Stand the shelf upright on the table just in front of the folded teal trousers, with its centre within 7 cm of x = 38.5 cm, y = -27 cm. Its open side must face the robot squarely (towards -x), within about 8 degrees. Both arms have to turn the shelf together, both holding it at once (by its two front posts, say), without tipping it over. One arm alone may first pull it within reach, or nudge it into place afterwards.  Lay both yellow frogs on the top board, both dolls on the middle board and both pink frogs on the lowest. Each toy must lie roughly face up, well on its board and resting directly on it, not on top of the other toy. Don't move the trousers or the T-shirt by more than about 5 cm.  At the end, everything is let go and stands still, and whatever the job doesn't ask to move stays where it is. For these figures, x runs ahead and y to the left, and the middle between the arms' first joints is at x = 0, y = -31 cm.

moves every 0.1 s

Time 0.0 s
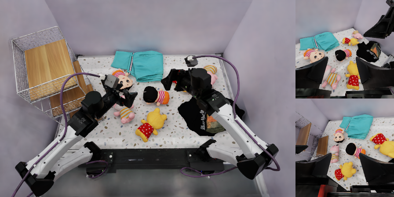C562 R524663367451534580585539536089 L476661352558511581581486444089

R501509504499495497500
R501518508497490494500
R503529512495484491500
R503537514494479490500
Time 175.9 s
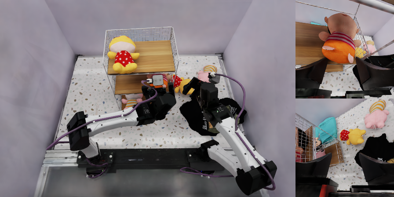C562 R557686367498544590590540482088 L513674361504520598598479501088

L492485464
L490485475
L488483481501497499500
L487481485502497498500
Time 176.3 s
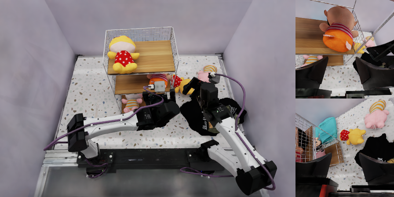C562 R557686367498544590590540482088 L513674353504523597598482500088

L489479485502497497500
L490478485503497496500
L490478486503497496500
L490480487503497497500
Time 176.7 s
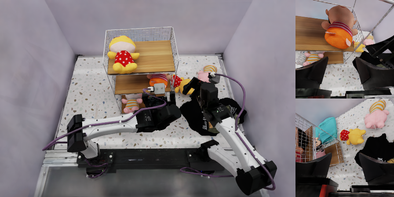C562 R557686367498544590590540482088 L513673350504523597598481500088

L490480488503497497500
L490480489503497497500
L491482491503498497500
L491483494503498498500
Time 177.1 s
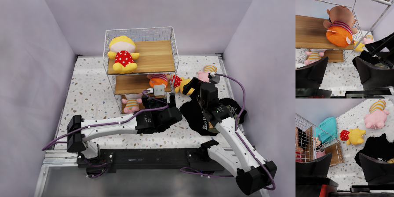C562 R557686367498544590590540482088 L513672347504524597598481500088

L492484496503498498500
L492483497504498497500
L493482497504498497500
L493482497504498497500
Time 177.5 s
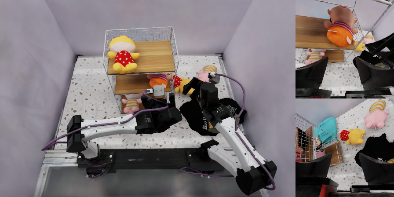C562 R557686367498544590590540482088 L512672347504524597598482501088

L494484497503498497500
L495488499502498498500
L497494500
hold
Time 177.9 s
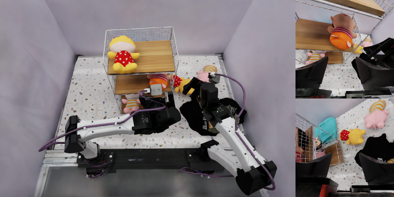C562 R557686367498544590590540482088 L510667346503520598598478502088

L500504500
L501503500
L502503500
L502503500
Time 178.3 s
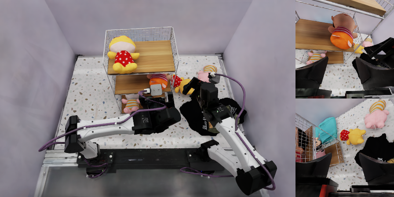C562 R557686367498544590590540482088 L510667346502521598598479502088

L502502500
L502502500
L502502500
L502502500
L502502500
L502503500
L502503500
L502503500
L502503500
L501502500
hold
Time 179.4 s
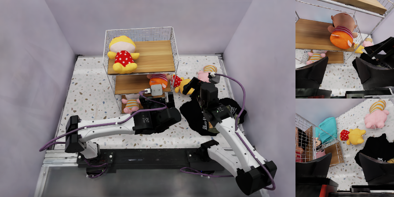C562 R557686367498544590590540482088 L510668346502521598598479502088

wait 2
R498496505498495496500
R496493511495491493500
R493491517492485490500
R492495520489481487500
